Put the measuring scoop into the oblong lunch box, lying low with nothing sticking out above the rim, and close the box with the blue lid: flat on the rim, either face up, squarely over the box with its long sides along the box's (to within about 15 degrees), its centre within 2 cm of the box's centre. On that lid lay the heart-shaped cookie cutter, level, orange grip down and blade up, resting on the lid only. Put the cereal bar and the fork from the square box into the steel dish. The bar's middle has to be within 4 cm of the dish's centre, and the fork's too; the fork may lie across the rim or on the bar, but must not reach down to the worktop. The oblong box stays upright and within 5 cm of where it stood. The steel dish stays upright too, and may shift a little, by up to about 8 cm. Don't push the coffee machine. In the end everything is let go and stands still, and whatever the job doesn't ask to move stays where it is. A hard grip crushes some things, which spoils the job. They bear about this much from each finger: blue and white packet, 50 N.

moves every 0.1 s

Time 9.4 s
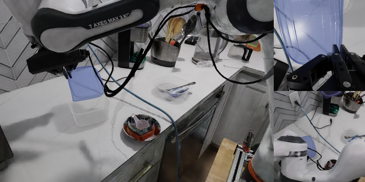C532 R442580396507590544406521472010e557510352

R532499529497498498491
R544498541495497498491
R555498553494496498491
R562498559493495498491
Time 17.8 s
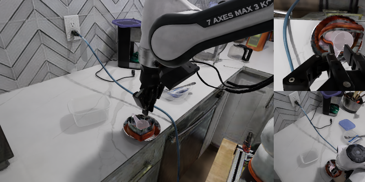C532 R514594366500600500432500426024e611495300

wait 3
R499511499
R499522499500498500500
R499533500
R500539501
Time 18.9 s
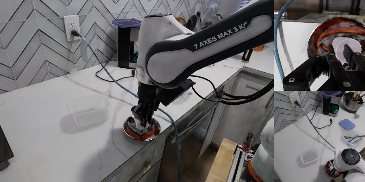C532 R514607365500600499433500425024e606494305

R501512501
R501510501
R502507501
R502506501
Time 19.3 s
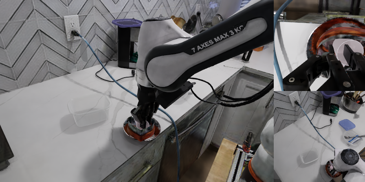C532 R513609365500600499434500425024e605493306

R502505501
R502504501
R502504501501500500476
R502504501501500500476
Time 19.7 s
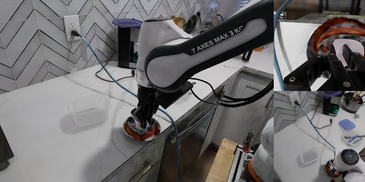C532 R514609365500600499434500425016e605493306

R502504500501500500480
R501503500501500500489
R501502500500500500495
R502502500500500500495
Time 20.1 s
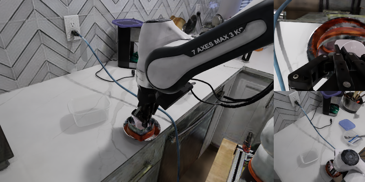C532 R513610366500600500434500425005e605493306

R502502500500500500495
R502502500
R502501500
R502501499
R502501499
R502501499
R502501499
R502501499
R502501499
R502501499
R502501499
R502501499
R502501499
R502501499
R502501499
R502501499
R502501499
R502501499
R502491499
R502481499
R502466499
R502451499
R496433500
R491422501
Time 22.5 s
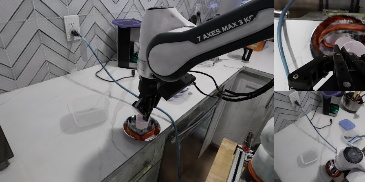C532 R513600367499600500432499426005e608494303

R483434505499485498495
R477451509499473497495
R469472514498463495495
R462486517496459494495
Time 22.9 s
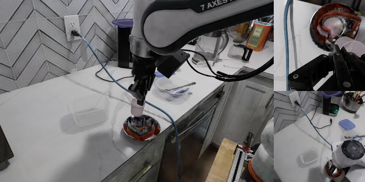C532 R507587369499600503452502412005e607494306

R456493521495457494495
R452496523494457494495
R450496525495456494495
R450495526495456494495
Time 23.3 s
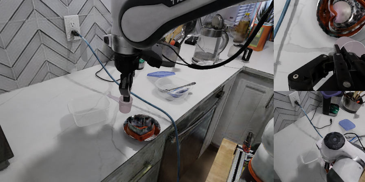C532 R496588374502600501488501401005e598491319

R450495526496456494495
R451494527496457494495
R451494528497457493495
R452494528497457493495
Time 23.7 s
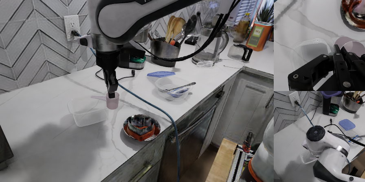C532 R481589380506600501537499407005e586493335

R453495528497459494495
R454495528497460494495
R462495525498467495495
R469494522498474495495
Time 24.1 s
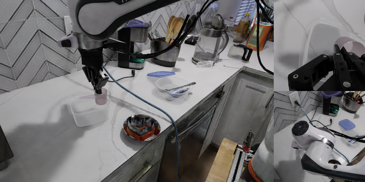C532 R469590385508600502568496427005e576497346

R481493517499484496495
R490492514499491496495
R497491512500495497495
R500491510501497497495
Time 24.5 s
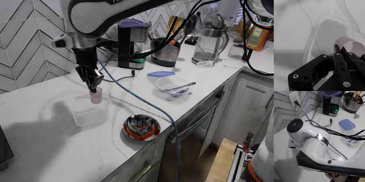C532 R465591387509600501575494434005e572500350

R501491510501498497495
R502491510501498497495
R501493508
R501497506
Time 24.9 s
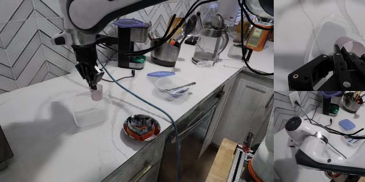C532 R465588388511599502576493435005e571500351

R501500504
R501501502
hold
hold
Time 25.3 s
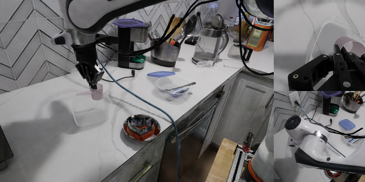C532 R465589389511599502576493435005e571501351

hold
hold
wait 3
R500509498501503501495
R499518497502506501495
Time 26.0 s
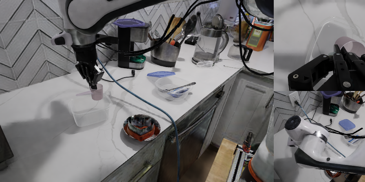C532 R466589389512599502576493435005e570501351

R498534496502507502495
R497547496502507502495
R497550497502505502495
R497547498502504502495
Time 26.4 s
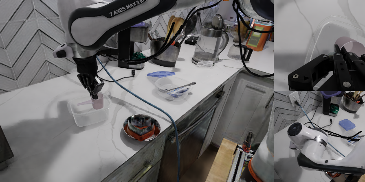C532 R466600388512599502573493433005e569502352

R497537499501503503495
R497528499501503503495
R497519500502503503495
R497515500502503502495
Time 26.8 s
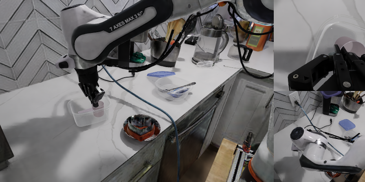C532 R466608388512599502573493432005e568503354

R496512499502503502495
R496510499501503503495
R496509499501503503495
R496507499501503503495
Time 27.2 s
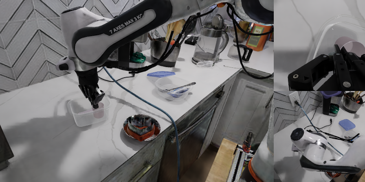C532 R466609388512599503573493432005e567504354

R497506499501503502495
R497506499501503502495
R497506499501503502514
R497505499501503502514
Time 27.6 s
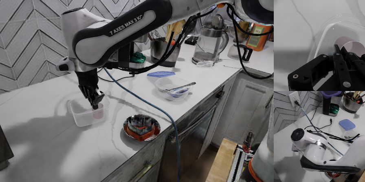C532 R465610388511599503572494431010e567504354

R498503499501502501514
R499501499501501501505
hold
hold
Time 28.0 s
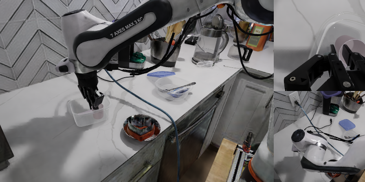C532 R465611388510599503571495430020e567504354

hold
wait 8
R501488500
R501477500
R502456500
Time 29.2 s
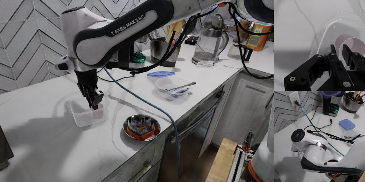C532 R464608388509599505571497430020e568503353

R503438499
R512434506499507497508
R520437513499513496508
R533459527500524494505
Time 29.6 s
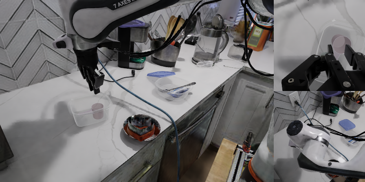C532 R467589391511599508566499425028e572499349

R543479539500534493500
R549495546501540492500
R551501548501543492500
R551502547502543492500
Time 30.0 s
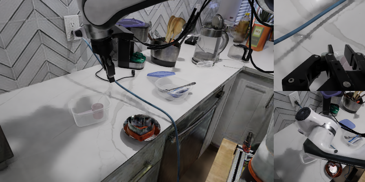C532 R482586406520598507531500405027e575498350

R551500546503543491500
R550498546503543491500
R549498547504543491500
R548499548504544491500
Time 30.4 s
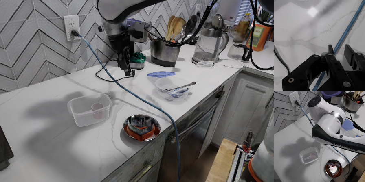C532 R499585421529596501486505401027e577499353

R547501549504544491500
R547502550503544490500
R546503551503543490500
R543505550503543490500
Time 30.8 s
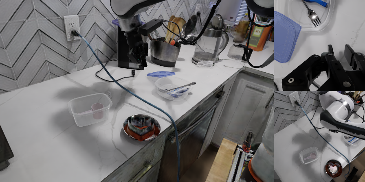C532 R515585436535594493445514418027e577501359

R539507548503543490500
R535514550501531493500
R531521552499519495500
R523523544497509497500
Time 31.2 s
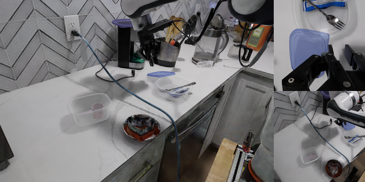C532 R528588451536592486423521439027e576505367

R516522536497505498500
R506515522497501498500
R499509513497499499500
R496505507497498499500
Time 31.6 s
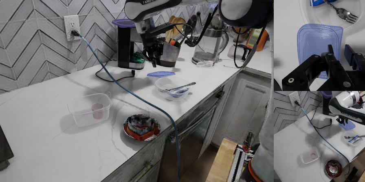C532 R532592457537592485421522443027e575509372

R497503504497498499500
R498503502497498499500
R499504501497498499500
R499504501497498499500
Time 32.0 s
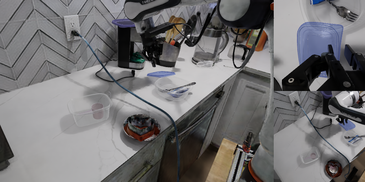C532 R531592458537592484421522442027e575509373

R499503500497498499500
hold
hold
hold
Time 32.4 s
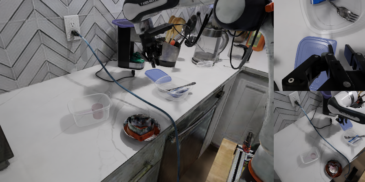C532 R531593458538591483422521441027e574511374

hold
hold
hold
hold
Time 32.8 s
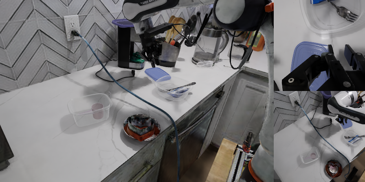C532 R531593458538591483422521440027e574511374

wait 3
R500504505503501502500
R498508511506502505500
R494517523511504509500
R492524532516506513500
R493527536518508515500
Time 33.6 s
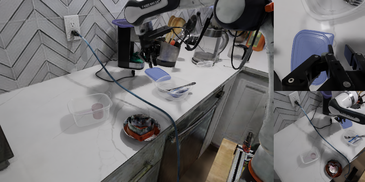C532 R528597466531595492420521443027e574511374

R493527534519509516500
R495521526516508514500
R497516517512508512500
R499508507508506509500
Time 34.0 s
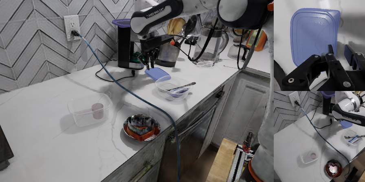C532 R526604476520598505416520449027e576510374

R500503501505505507500
R501499498503505505500
R501498497502504504500
R501498498502504504500
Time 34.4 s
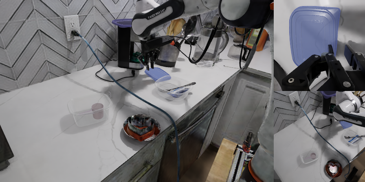C532 R525605476518598507415519451027e577509373

R501499498502504504500
R502499498501503503500
R502499498500502502500
hold
